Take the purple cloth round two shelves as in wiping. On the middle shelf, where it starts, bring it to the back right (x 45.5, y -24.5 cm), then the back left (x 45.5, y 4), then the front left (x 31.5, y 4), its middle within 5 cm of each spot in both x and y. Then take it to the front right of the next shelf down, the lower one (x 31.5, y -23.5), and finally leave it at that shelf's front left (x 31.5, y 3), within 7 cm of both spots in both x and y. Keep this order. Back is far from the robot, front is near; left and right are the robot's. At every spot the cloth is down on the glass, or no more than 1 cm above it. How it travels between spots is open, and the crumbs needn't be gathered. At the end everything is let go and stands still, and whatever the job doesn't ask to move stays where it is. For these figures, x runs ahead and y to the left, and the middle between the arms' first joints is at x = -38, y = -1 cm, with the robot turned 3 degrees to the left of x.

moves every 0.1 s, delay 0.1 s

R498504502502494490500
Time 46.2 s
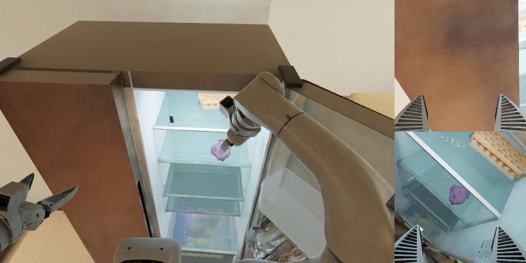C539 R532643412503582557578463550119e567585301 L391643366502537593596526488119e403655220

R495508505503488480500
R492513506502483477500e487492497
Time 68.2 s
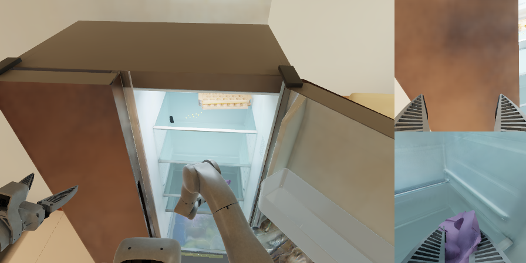C539 R533764461551553568580500440039e511647377 L391643366502537593596526488119e403655220

R512524521505503497490e512550504
R514522515506504498490
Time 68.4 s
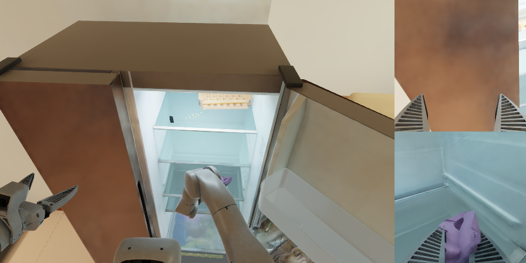C539 R536767467554549569578501438039e512656378 L391643366502537593596526488119e403655220

R509517508504502499490
R504513504502500499490
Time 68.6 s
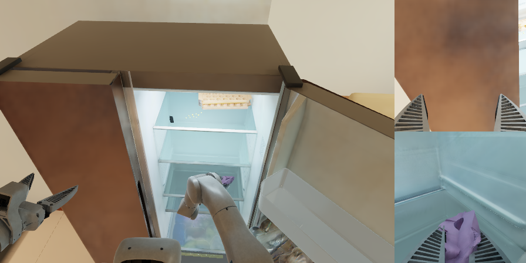C539 R539770470556545569577503436039e514663378 L391643366502537593596526488119e403655220

R501508502
R499505500e507508500
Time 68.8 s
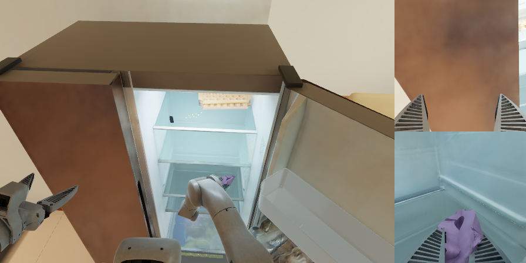C539 R540771471557544570576504435039e515667377 L391643366502537593596526488119e403655220

R498503500e507504501
R503504498
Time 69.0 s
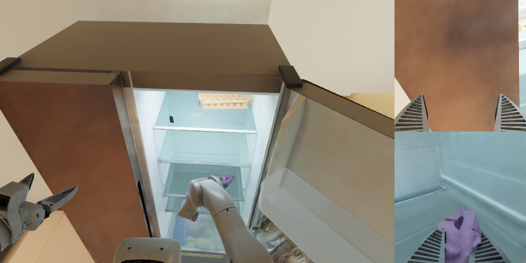C539 R539772471557543570577504436039e515668378 L391643366502537593596526488119e403655220

R500504498
R498503499
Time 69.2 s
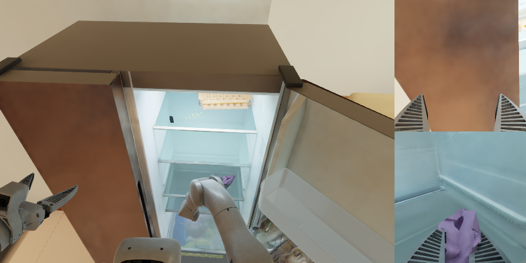C539 R540772471557544570576504435039e516668378 L391643366502537593596526488119e403655220

R499503499
R499502500
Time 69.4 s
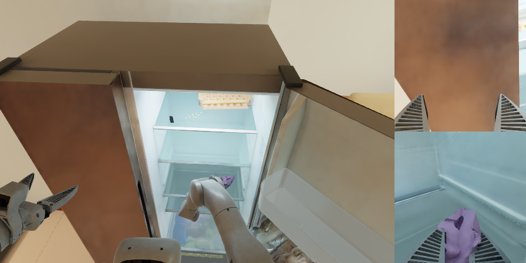C539 R539772471557544570576504436039e516668378 L391643366502537593596526488119e403655220

hold
hold
